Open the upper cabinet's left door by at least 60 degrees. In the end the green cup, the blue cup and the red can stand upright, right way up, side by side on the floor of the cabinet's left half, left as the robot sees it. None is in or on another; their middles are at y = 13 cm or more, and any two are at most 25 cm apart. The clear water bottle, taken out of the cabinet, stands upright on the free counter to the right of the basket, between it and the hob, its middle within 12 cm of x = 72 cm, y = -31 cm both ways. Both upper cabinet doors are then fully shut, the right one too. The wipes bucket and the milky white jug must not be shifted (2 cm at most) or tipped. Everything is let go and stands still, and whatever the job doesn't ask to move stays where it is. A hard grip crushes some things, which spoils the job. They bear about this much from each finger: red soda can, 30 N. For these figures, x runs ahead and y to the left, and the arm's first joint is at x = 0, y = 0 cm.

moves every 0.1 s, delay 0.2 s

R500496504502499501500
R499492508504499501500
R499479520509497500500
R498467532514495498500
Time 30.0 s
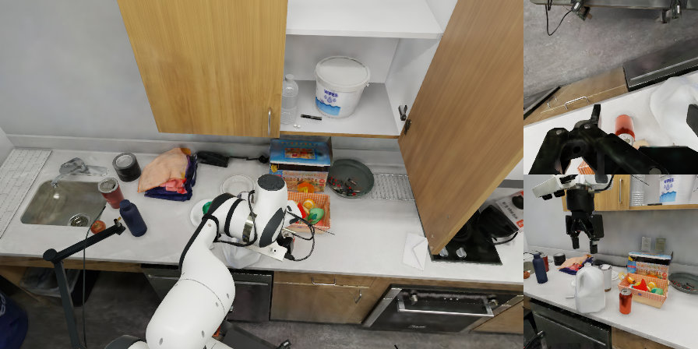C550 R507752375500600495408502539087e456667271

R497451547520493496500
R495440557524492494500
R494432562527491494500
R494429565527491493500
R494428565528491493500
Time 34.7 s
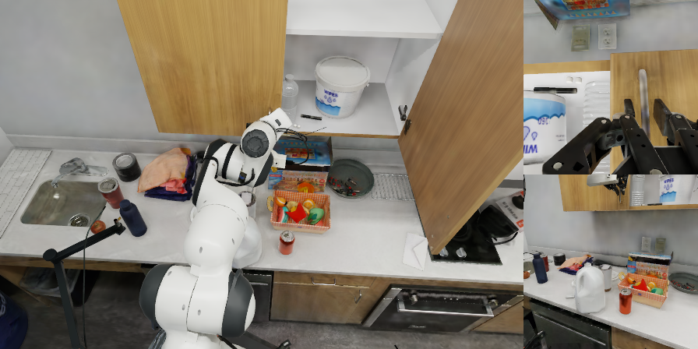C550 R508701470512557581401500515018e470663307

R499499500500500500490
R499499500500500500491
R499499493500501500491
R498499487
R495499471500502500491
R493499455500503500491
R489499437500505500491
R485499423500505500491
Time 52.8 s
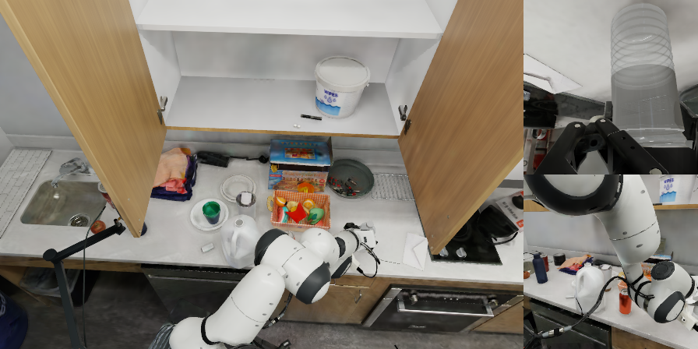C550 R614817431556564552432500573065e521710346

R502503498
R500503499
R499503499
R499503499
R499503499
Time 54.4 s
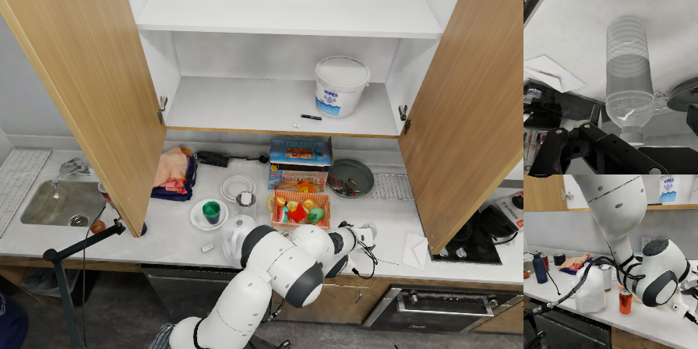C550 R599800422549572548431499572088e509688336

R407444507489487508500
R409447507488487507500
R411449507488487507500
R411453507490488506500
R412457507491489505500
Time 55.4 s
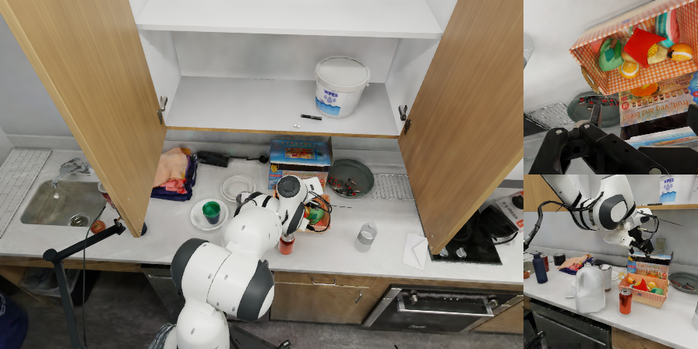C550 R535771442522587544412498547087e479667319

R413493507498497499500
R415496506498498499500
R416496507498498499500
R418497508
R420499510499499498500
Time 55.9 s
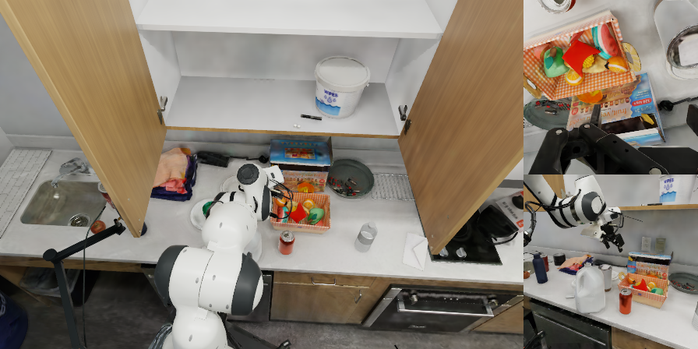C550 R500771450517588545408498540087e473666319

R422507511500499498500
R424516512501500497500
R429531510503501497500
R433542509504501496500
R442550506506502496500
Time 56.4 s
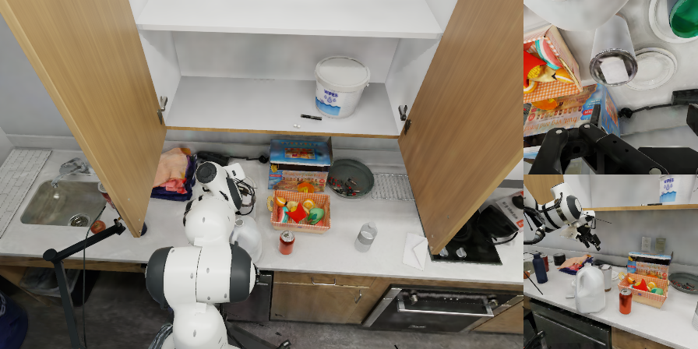C550 R467776455516587547407498536087e469668324

R450553505507502497500
R462547505507502497500
R471539506507502498500
R481525507507502498500
R490513508506502498500
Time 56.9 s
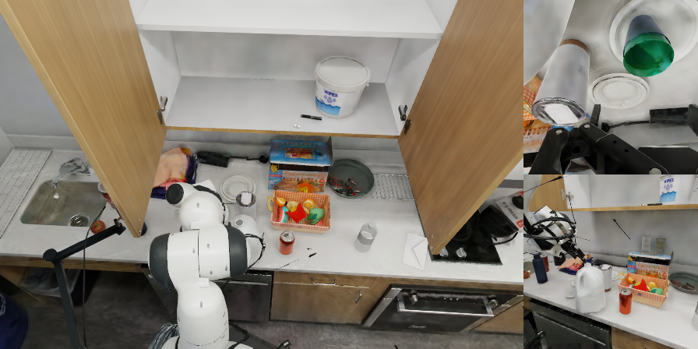C550 R445797454519584551406500535087e467673336

R498502508505502498500
R504494507504502498500
R507490506504502498500
R507489505503502498500
R507490504503502498500
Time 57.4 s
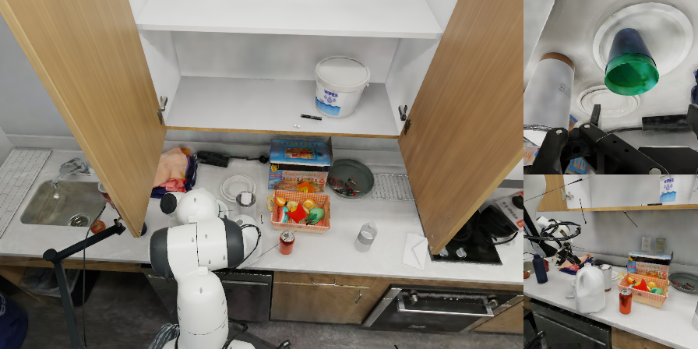C550 R441803455519583553406499535087e465677341

R506490503503502498500
R506491502502502498500
R504492500
R504493499
R503495498
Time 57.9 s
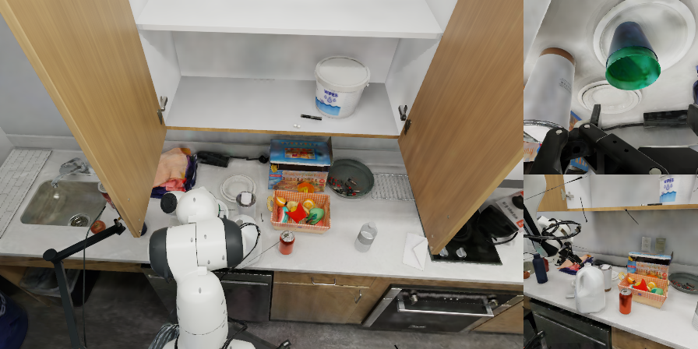C550 R442802456520582554407499536087e464677341

R502497497
R501499496
R501501496
R501502496
R501502496
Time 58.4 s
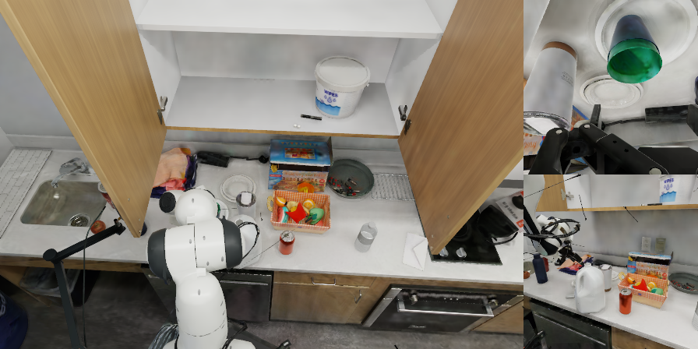C550 R443800456522581555407500537087e464676340

R500501498
hold
hold
hold
hold
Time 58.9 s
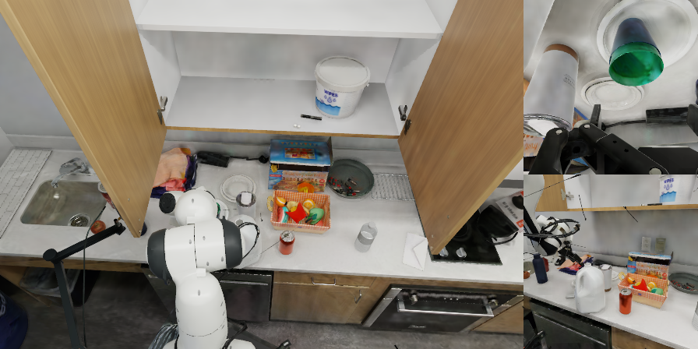C550 R443800455522581554407500537087e464677341

hold
R500508501
R500515503
R502534508
R503552515
R503561523
R502562531501498500500
R499551532501497501500
R497539531501497501500
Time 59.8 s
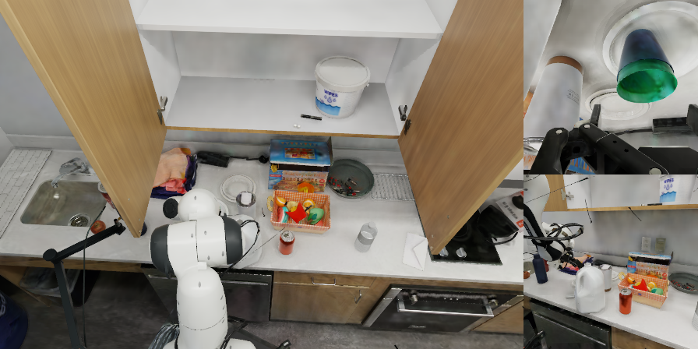C550 R446813456524581553408501539087e464681347

R495525524501497502500
R493514519502497502500
R492509514502497502500
R493509510501497502500
R494509508501497502500
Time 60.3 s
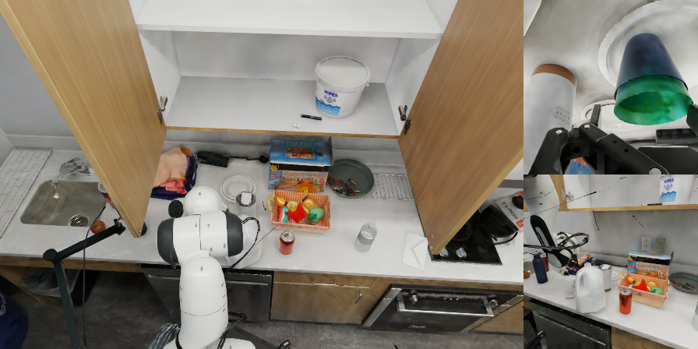C550 R447820462524581554408501539087e463688354

R494509508501497502500
R495508507500497502500
R496508505
R498507502
R500505500
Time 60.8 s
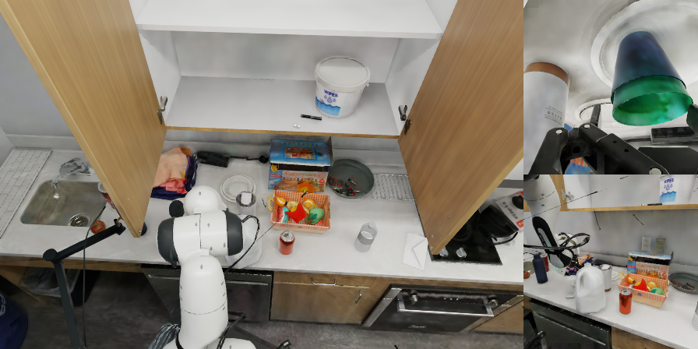C550 R445821464521581555407499537087e463690356

R501503498
hold
R499494501
R499493501
R500494500
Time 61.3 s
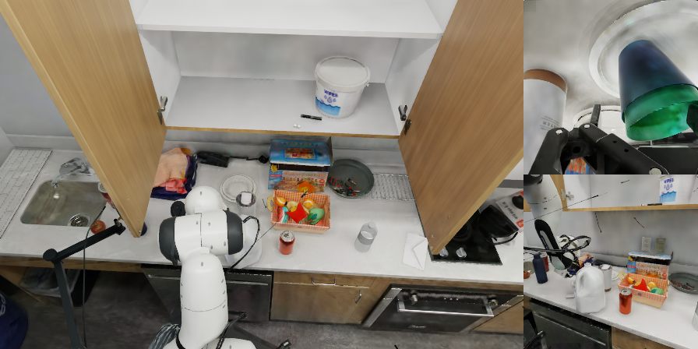C550 R445824464521581554407500537087e463691357

R500495499
R500496498
R501496498
R501497497
R501498497
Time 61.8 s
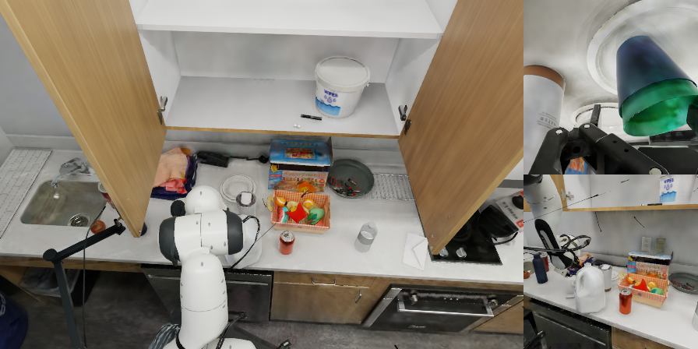C550 R445823465521581555407500536087e463691357

R501499496
R501500496
R501501496
R501501497
hold
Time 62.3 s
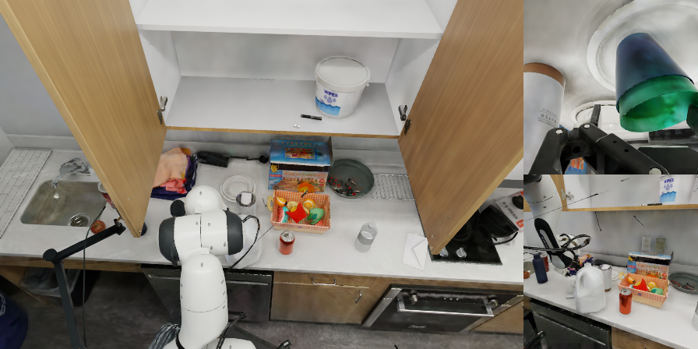C550 R445822464521581555407500536087e463691356

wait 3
R502499500
R504499499
R507497498
R509496497
R508491497
R506488498
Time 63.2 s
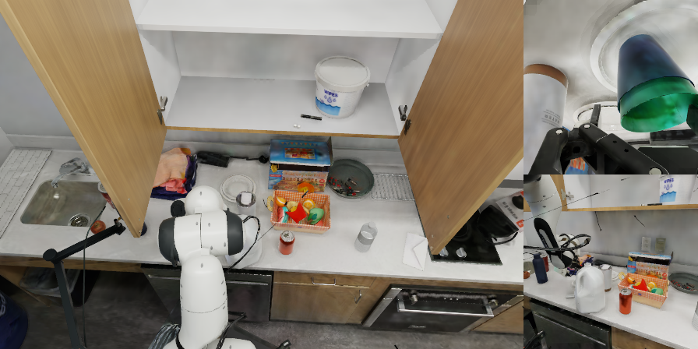C550 R446822463521581555407500537087e464690356

R500486498
R496486497
R492489496
R489492495
R491496496
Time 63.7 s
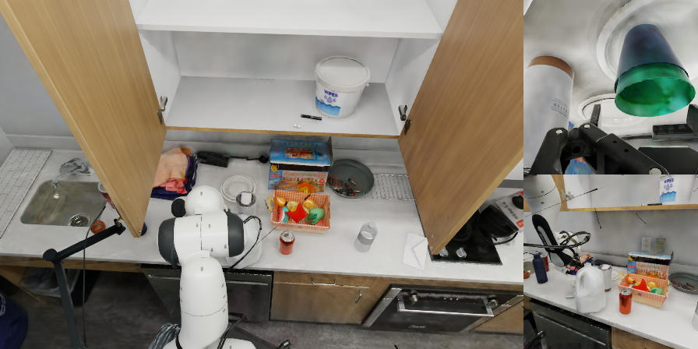C550 R447817463521581555407500537087e464688354

R494499497
R497500498
R498501499
R498501500
R498500500
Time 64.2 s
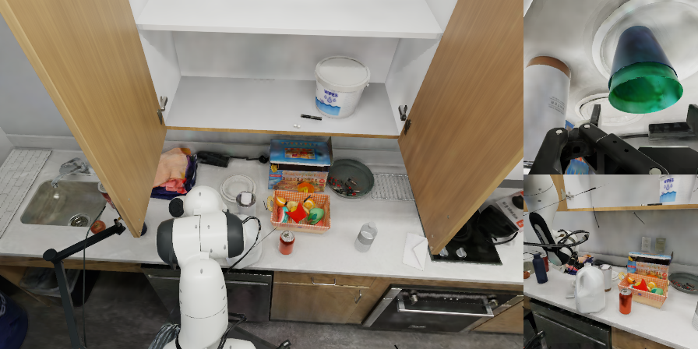C550 R445816462521581555407499536087e464686352

hold
hold
hold
hold
hold
hold
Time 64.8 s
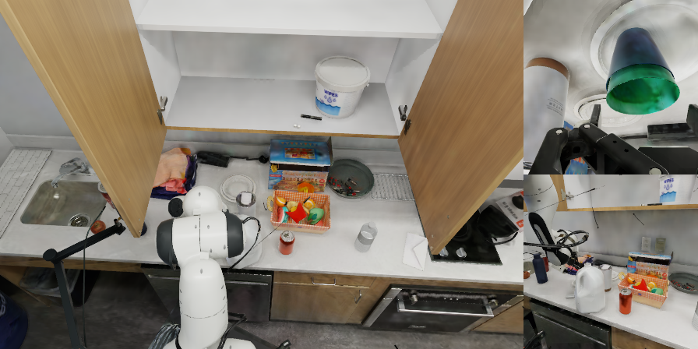C550 R445816462520581555407499536087e464686352

R500503500
R498505498
R498509500
R498512501
R500514505
R501516507
R502517510
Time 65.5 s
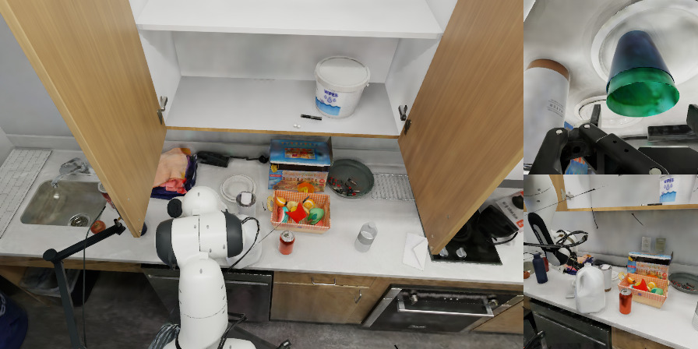C550 R444818461521582554407501536087e463687353

R502516513
R502513514
R502510513
R502508512
R502507511
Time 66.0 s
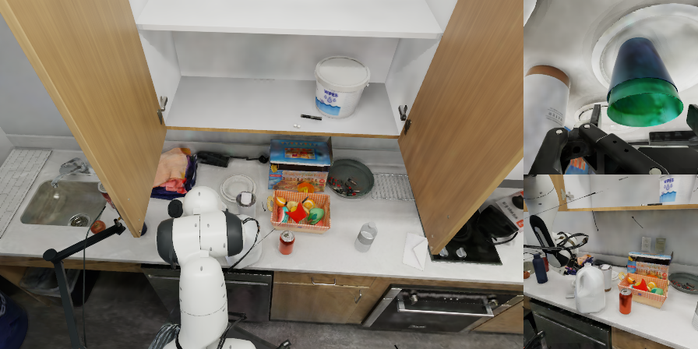C550 R445820461522582553407501536087e463688354

R502507510
R502507509
R501507508
R500505506
R498503504
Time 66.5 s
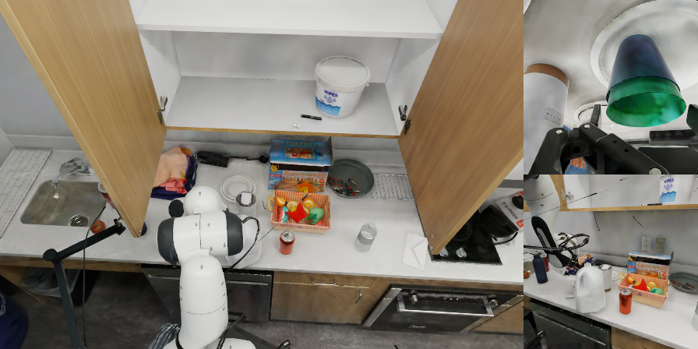C550 R445821463522581554407501536087e463690355

R498500501
R498499500
R498498498
R498498498
R498498498
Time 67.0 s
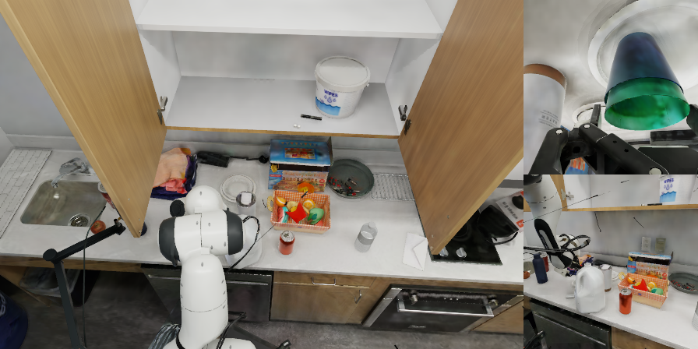C550 R445823465522581555407500537087e463691357

R498498498
R499498498
R500498498
R500499498
R501499498
R501499498
R501499498
R501499498
R501499498
R501499498
R501499498
R501498498
R501497497
R500498498500500500474
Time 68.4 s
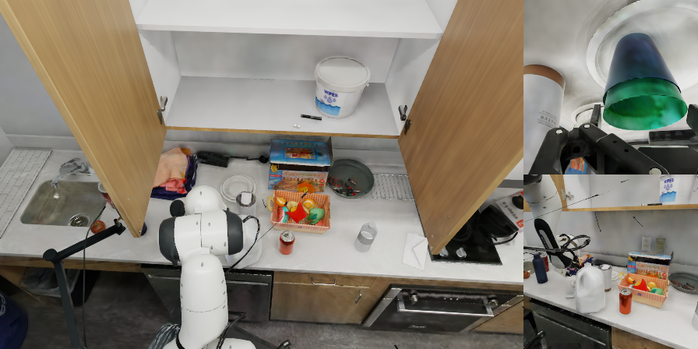C550 R445822464521581555407500536087e463691357

R500498498500500500474
R500499499500500500476
R500500500500500500480
R500493500500500500480
R500486501500500500480
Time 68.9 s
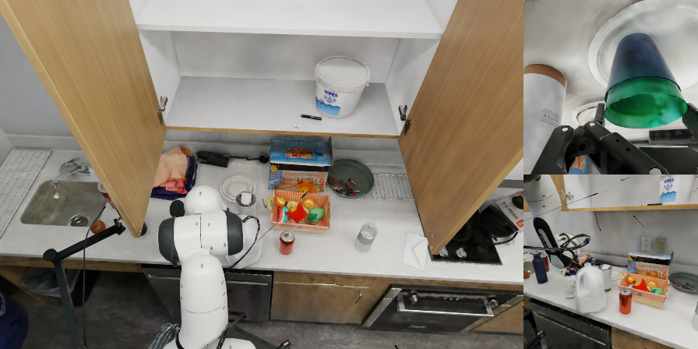C550 R445822464521581555407500536081e463690355

R500468500
R500452499
R501439498
R501432495
R509428491
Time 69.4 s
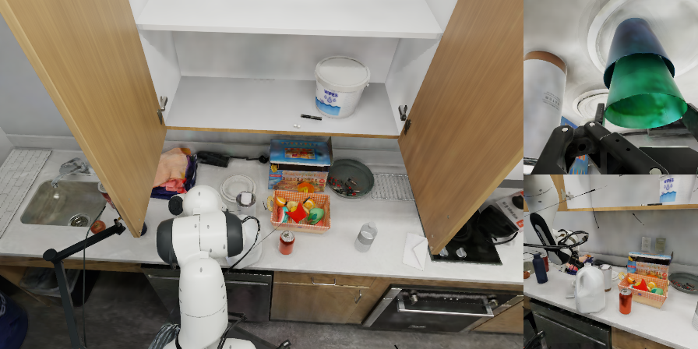C550 R445811465521580556407498537081e464685350

R518427487497498499490
R532426482496497498490
R541426479495497498490
R545425477495496498490
R544425476495495498490
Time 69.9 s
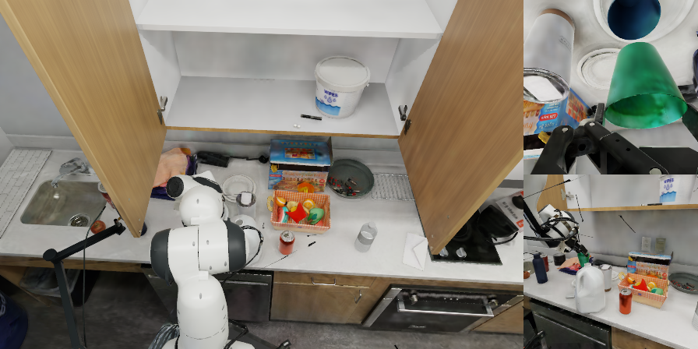C550 R450782465518581556406497535081e466673334

R540423477496494498490
R535423477496493498490
R529422479496493497490
R524422482496492497490
R520421485496491498490
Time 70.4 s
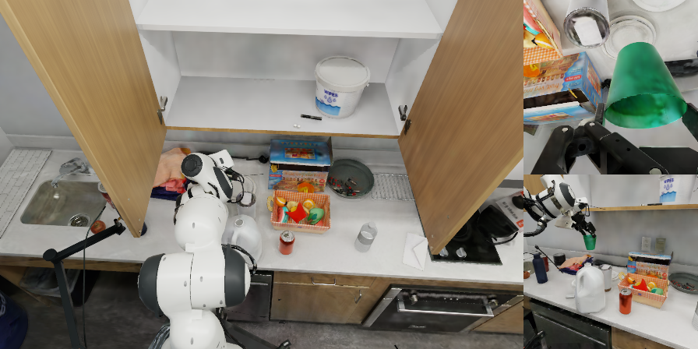C550 R466750460515581557405497530081e467665314

R519420489497491498490
R519419493497490499490
R518419496497490499490
R515420498496489500490
R513420501496489500490
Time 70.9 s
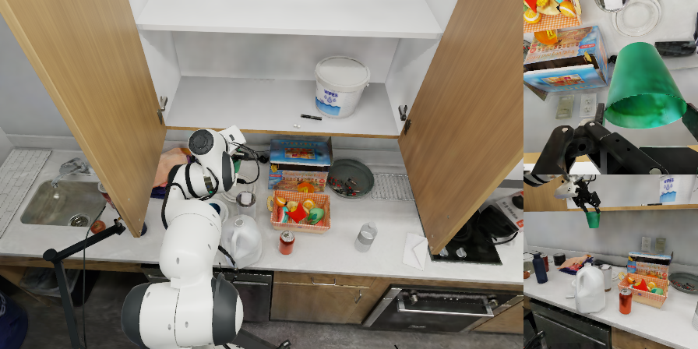C550 R476718455513579559403500522081e465663300

R503430512496488501490
R495439524497488501490
R479461546496487501490
R467479567496486502490
R456499585495486502490
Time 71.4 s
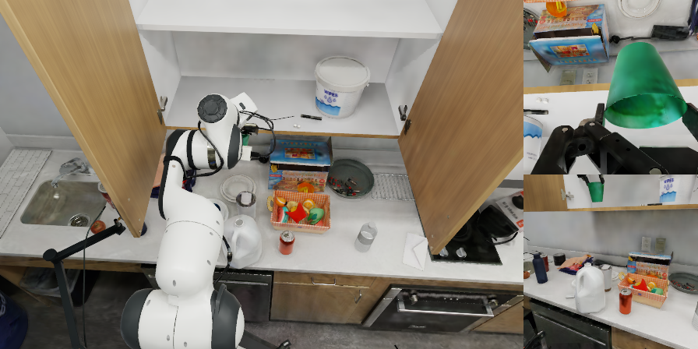C550 R481689455509578561401501514081e466663301

R451511596495487502490
R451518597495488502490
R454519595496490501490
R466525579497493501490
R476531565497495501490
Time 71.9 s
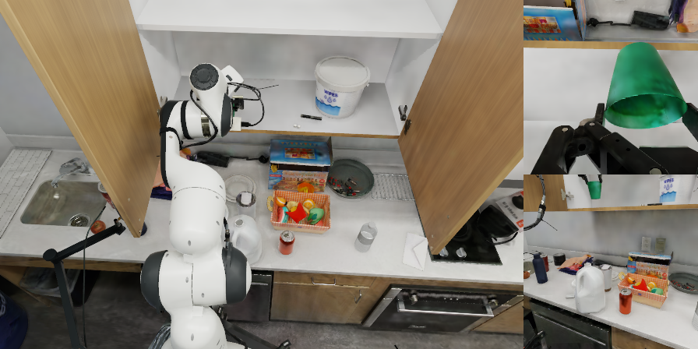C550 R464689484501579561400501500081e468669326

R487530545497497501490
R494526529497498501490
R497516517497499502490
R497508510
R497505507
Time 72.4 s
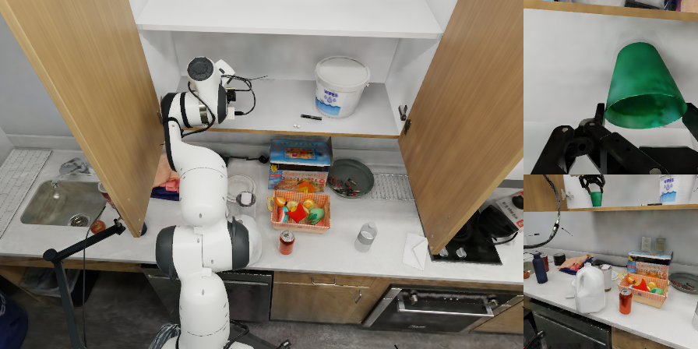C550 R460697497499580560400501497081e468677341

R497506506
R496508505497499501490
R496509505497499501490
R497508505
R499504505
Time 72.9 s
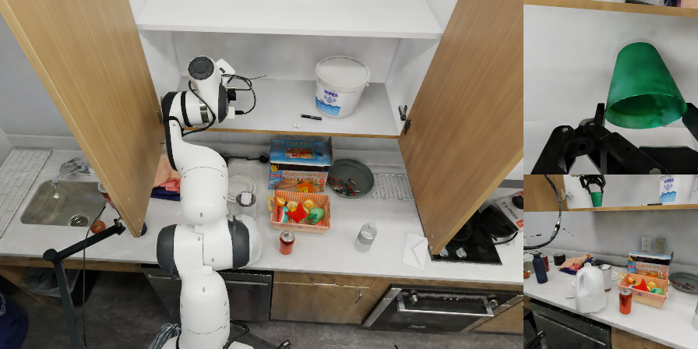C550 R460698497499580560400501497081e468678343

R501502503
R502502501
R501502500
R501502499
R501502498
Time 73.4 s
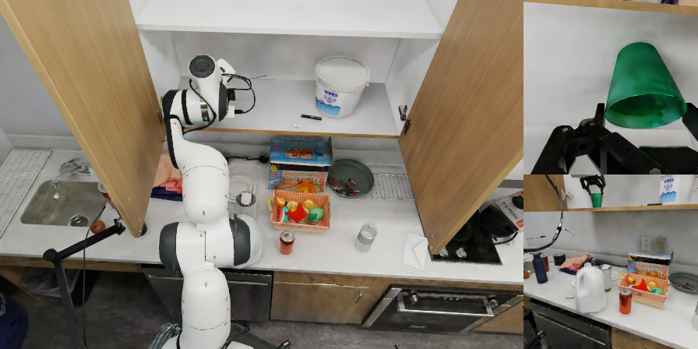C550 R459698499498581559400500497081e468680345

R501502498
R501502498
R501502498
R501502498
R501502498
R501502498
R501502498
R501496494500500500514
R501490490500500500507
R505479475500500500507
R509466461500501500500
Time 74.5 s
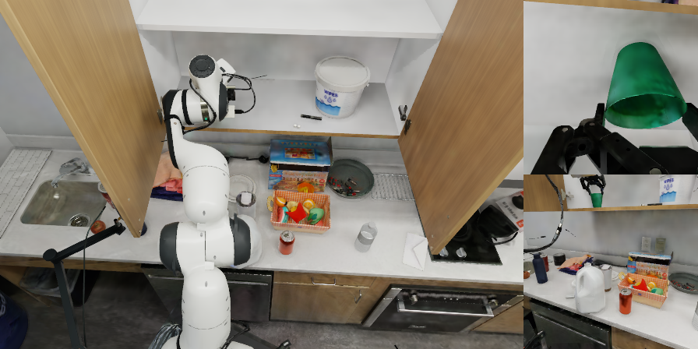C550 R460698499498581559400500497085e469678343

R520465441500503500500
R530470426500504501500
R537482414500506501500
R542492408501507502500
R537510414501508502500
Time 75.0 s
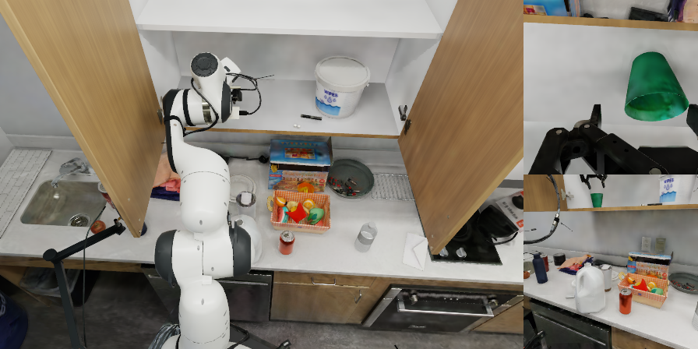C550 R469690484502582557400501502088e469671330

R530524422503509502500
R514547442503509502500
R500563460503509502500
R488575478503510503500
R482579490503510502500
